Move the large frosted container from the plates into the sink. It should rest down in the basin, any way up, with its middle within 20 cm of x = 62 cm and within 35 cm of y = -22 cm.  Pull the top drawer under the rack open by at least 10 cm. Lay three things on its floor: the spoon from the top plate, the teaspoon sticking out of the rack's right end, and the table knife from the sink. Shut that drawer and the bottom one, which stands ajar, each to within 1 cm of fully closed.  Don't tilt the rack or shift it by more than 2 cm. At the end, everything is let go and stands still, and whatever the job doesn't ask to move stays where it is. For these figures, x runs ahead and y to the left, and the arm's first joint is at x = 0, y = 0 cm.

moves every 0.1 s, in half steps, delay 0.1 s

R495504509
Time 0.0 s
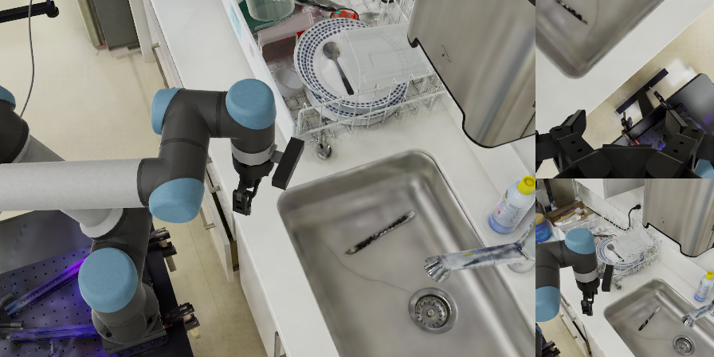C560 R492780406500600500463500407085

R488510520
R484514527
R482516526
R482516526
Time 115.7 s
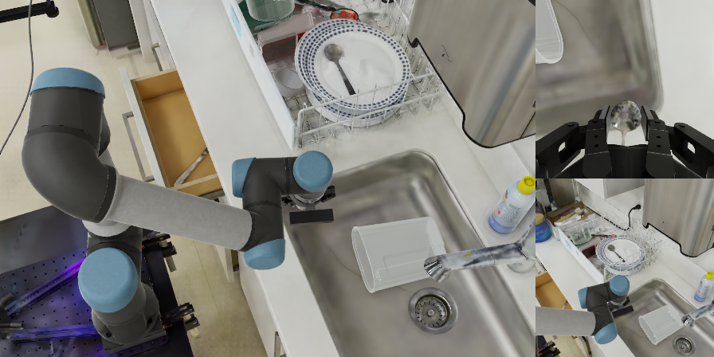C560 R517841434497596529400500490033

R471492484
R471494484
R480494488
R479496494
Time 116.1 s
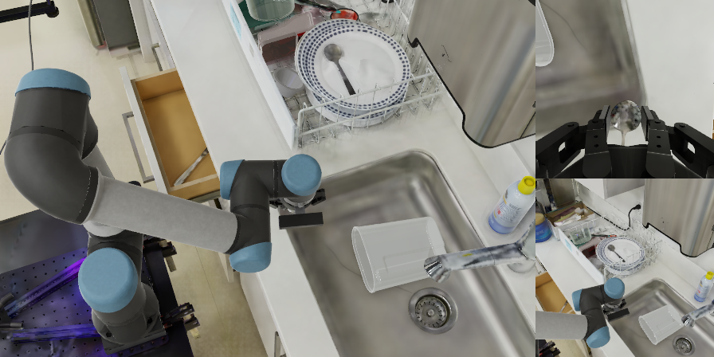C560 R512840432497596529400500490033

R476494495
R468494495
R468494495
R468494495
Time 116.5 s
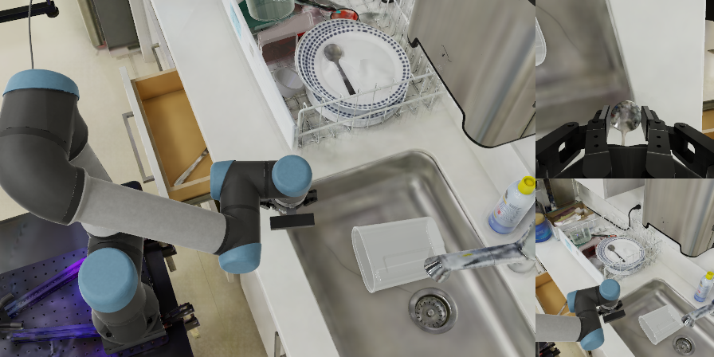C560 R507840431497596529400500490033

R480496497
R479494500
R476496504500502500490
R469496508
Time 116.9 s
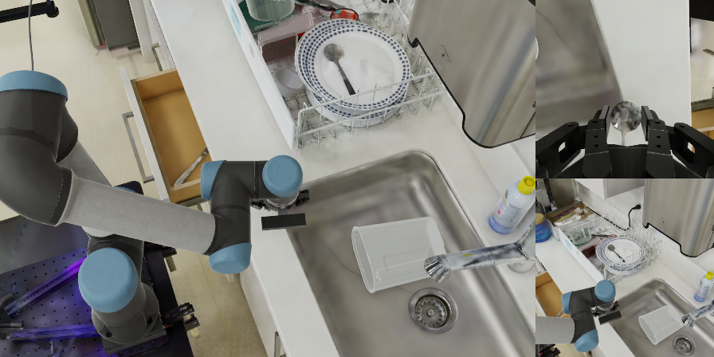C560 R503839431497596529400500491033

R469496508
R471496508
R472496511
R473496515500502500490
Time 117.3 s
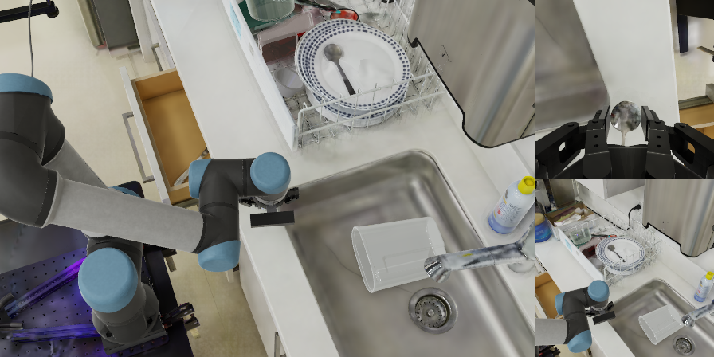C560 R497839433497596529400500491033

R472496517
R472496519
R472498519
R477498516
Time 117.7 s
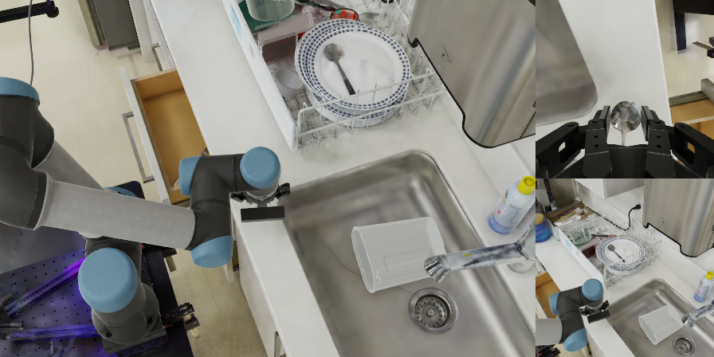C560 R492839436497596529400499492033

R479498517498502499490
R480498519
R479498523
R479498523
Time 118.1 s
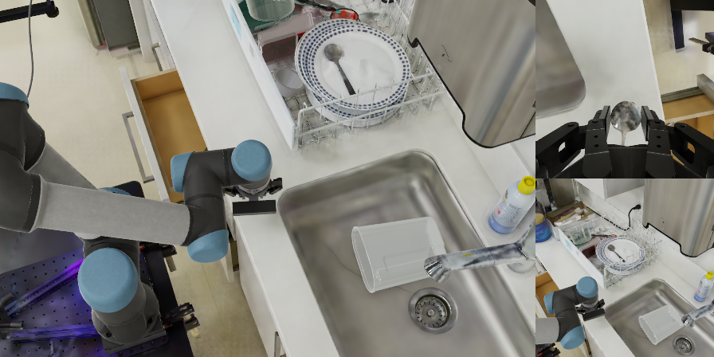C560 R488839440497596528400499493033

R478496525501502498490
R477498525
R477498525
R479498523
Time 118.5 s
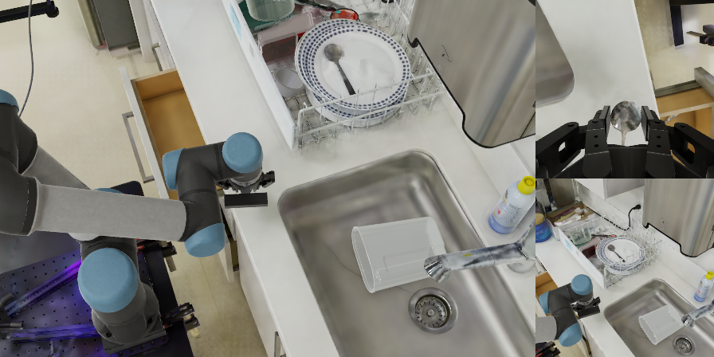C560 R485839443498596528400500494033

R479496523498502499490
R479498523
R479498523
R479498523
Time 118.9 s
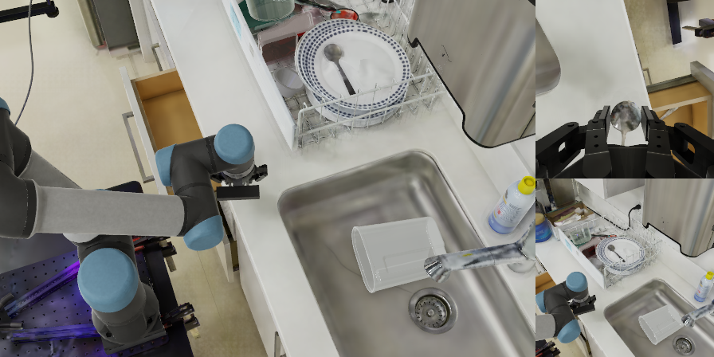C560 R480839448498596527400499495033

R478498525
R478498525500502500490
R478498525
R479498523
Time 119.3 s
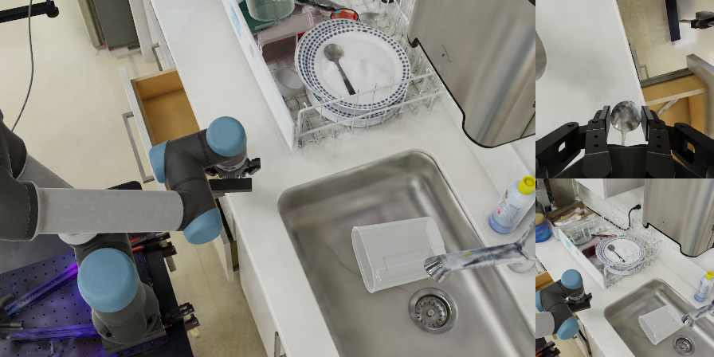C560 R477839452498596527400499495033

R479498523
R479498523498502499490
R478500525
R480500526
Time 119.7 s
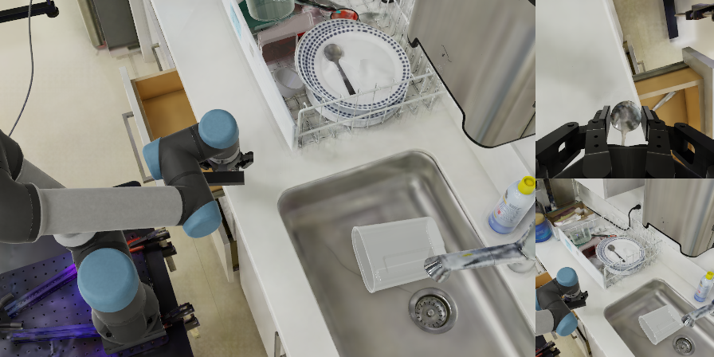C560 R472839457498597526400499496033

R480498526
R480496526
R480496526501502498490
R483496524
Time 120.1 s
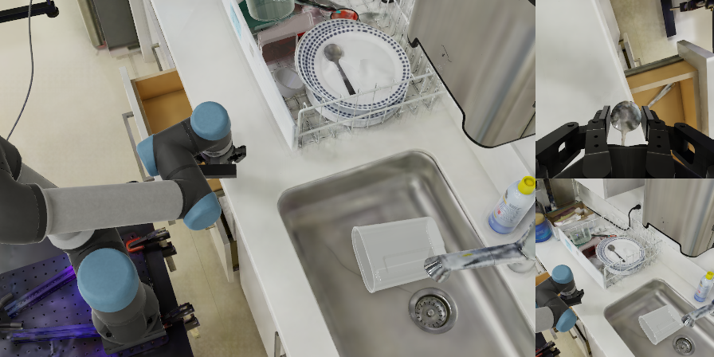C560 R468840461498597526400499497033

R483496524
R481496524
R480496526500502500490
R480496526
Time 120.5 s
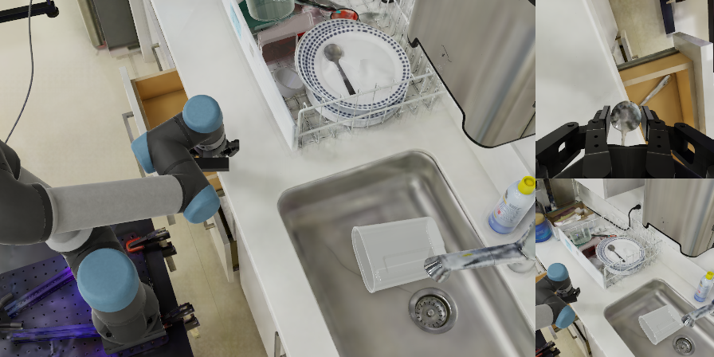C560 R464840465499597526400499497033

R482496528
R482496528499502498490
R482496528
R482496526
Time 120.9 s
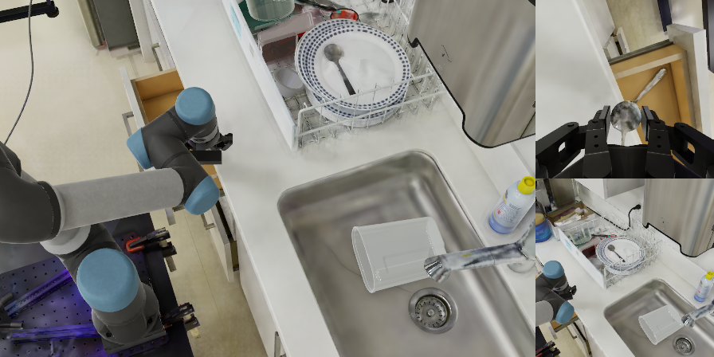C560 R461840469499597525400499499033

R483494524
R482494526
R480496526
R480496528500502500490
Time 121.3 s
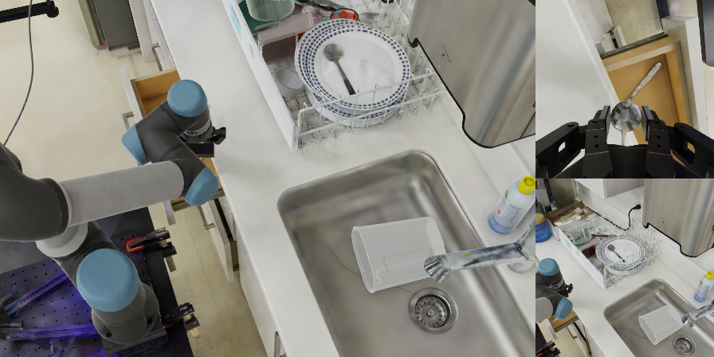C560 R456840474499597525400499499033

R482496528
R482494528
R482496526
R480496526501502498490
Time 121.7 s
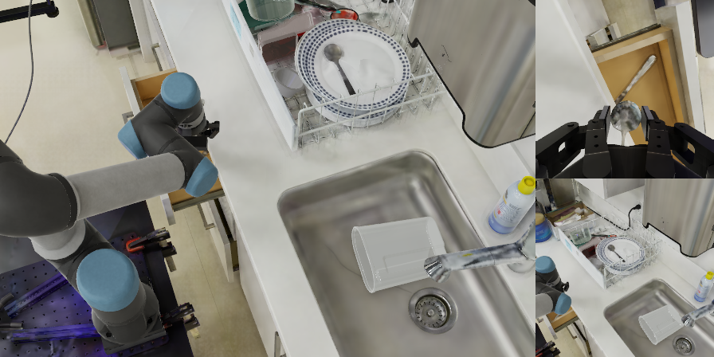C560 R453840478499597524400499500033

R482496526
R482494528
R482494528
R480496528500502500490
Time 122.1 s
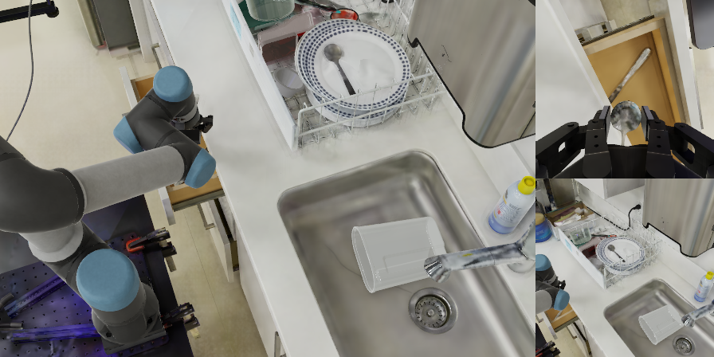C560 R448840483500597524400499501033

R480496528
R482496528
R482494528
R482496526501502498490
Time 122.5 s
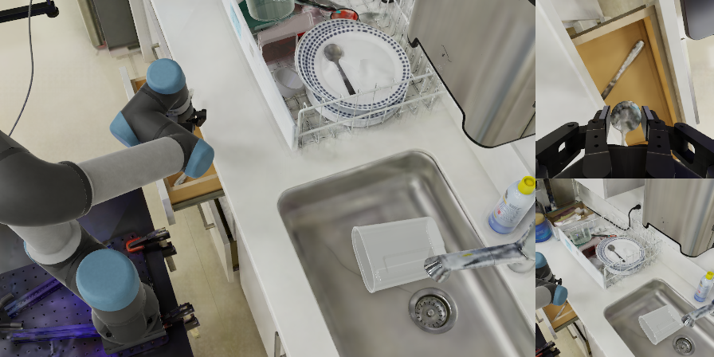C560 R445840487499597524400499502033

R480496526
R480498528
R480496528
R482496528500502500490
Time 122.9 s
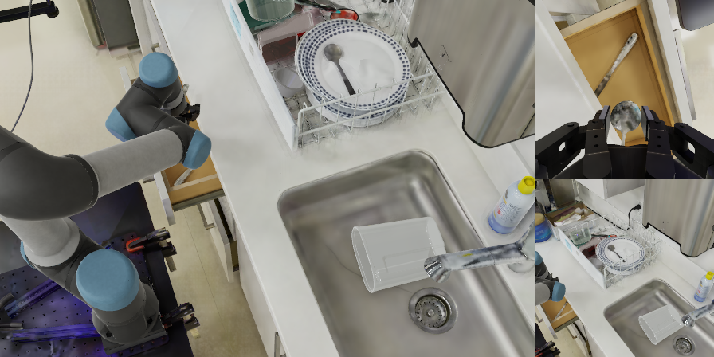C560 R441840491500597523400500502033

R482496528
R480498528
R483498524
R483502524
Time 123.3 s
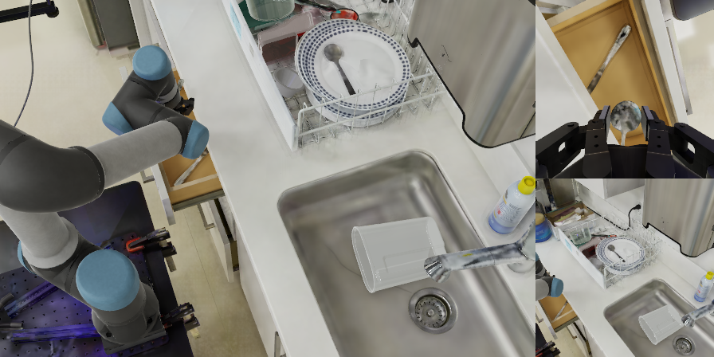C560 R437841495500597523400499503033

R485506525500502500490
R482510526
R489506518
R491510516
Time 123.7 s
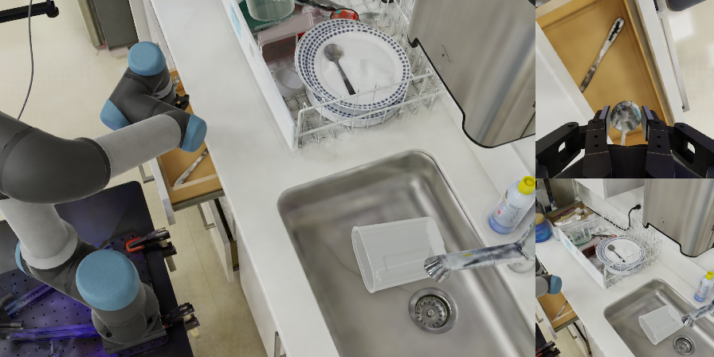C560 R434843499500597522400499504033

R492514514
R489522518
R492514512
R497518510
